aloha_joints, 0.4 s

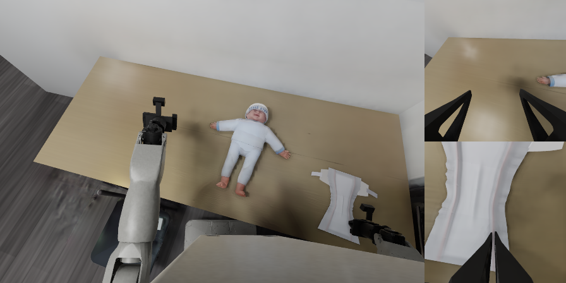R joints 36 -25 -20 77 -18 -33 19, 170 -591 17, 29 -4 -96, -17 -99 -1, 5. L joints -6 8 0 -97 0 41 0, 594 284 260, 77 8 -63, -1 -99 -14, 89. Torso joints -65. Base. Head 0 66. Camera 161 61 976, 40 0 -92, 1 -100 0
[-0.102, 0.138, -0.002, -1.698, -0.002, 0.718, -0.008, 0.99, 0.631, -0.436, -0.347, 1.335, -0.309, -0.575, 0.340, 0.05, -0.065, 0.000, 0.000, 0.000, 0.000, 1.153]

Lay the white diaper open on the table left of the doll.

[-0.102, 0.138, -0.002, -1.698, -0.002, 0.718, -0.008, 0.99, 0.671, -0.430, -0.382, 1.423, -0.313, -0.612, 0.332, 0.00, -0.065, 0.000, 0.000, 0.000, 0.000, 1.153]
